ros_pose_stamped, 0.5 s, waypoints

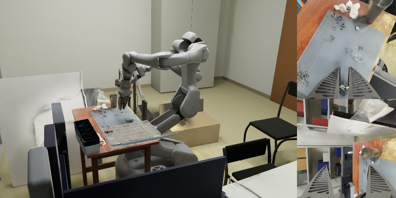R 431 -244 241, 93 1 -38, -38 -3 -93, 119. L 525 -13 81, 13 -18 -98, -88 -48 -3, 24. Camera 949 1755 809, -32 -88 -34, -94 34 0
right_pose: {position: {x: 0.4308, y: -0.2436, z: 0.2413}, orientation: {x: -0.597, y: 0.576, z: -0.397, w: 0.393}}
right_gripper: {position: 0.1191}
left_pose: {position: {x: 0.5249, y: -0.0126, z: 0.0808}, orientation: {x: 0.855, y: -0.507, z: 0.102, w: 0.044}}
left_gripper: {position: 0.0241}

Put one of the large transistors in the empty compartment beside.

left_pose: {position: {x: 0.5376, y: -0.1430, z: 0.0746}, orientation: {x: 0.887, y: -0.436, z: 0.139, w: 0.063}}
left_gripper: {position: 0.0264}
